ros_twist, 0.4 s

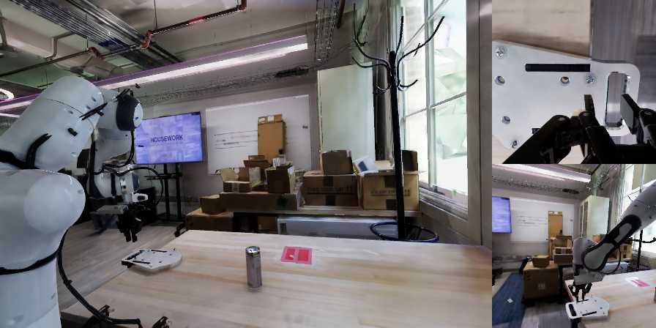R 537 318 117, 1 -2 -100, -1 100 -2, 32. Camera -212 -494 472, 95 30 -4, 30 -95 -6

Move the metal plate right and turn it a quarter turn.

twist: {linear: {x: 0.032, y: 0.051, z: -0.059}, angular: {x: 0.04, y: 0.02, z: -0.02}}
gripper: {position: 0.032}
